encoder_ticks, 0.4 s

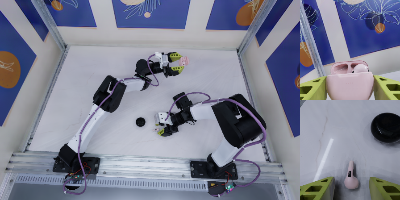R joints 29 97 35 -10 -48 -65, 183 -60 13, -19 76 -62, 97 23 -1, 41. L joints -34 157 115 74 50 -9, 460 -161 193, 2 -94 33, -96 -11 -26, 50. Camera -132 -38 836, 50 3 -86, 4 -100 -1
2380,3153,2449,1937,1497,1306,41,1665,3838,3360,2895,2621,1944,50

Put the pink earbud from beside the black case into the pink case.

2380,3152,2449,1937,1497,1303,37,1662,3839,3361,2897,2622,1943,45
